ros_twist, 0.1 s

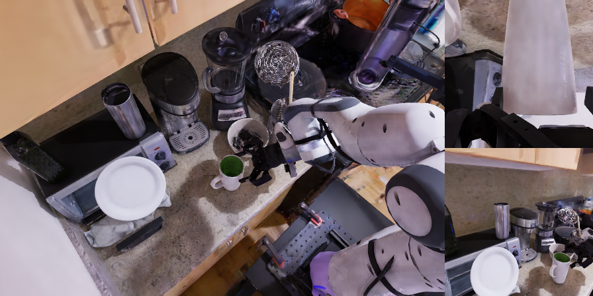R 440 9 130, 50 71 -49, -82 58 0, 88. Camera 202 303 1006, 33 -32 -89, -70 -72 0

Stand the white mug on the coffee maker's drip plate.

twist: {linear: {x: 0.012, y: 0.023, z: -0.014}, angular: {x: 0.00, y: 0.00, z: 0.00}}
gripper: {position: 0.088}
